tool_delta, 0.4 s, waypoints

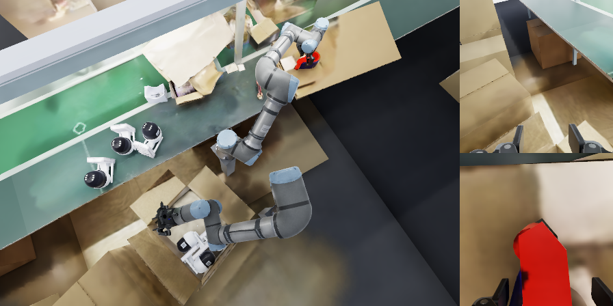R 514 1302 1021, -1 100 0, -30 0 95, 83. L -363 1114 -53, -80 56 -23, -19 12 97, 49. Camera 1419, 0 96 26, 100 0 0

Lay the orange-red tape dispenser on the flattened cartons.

R500499498500500500503 L500500500500500500499
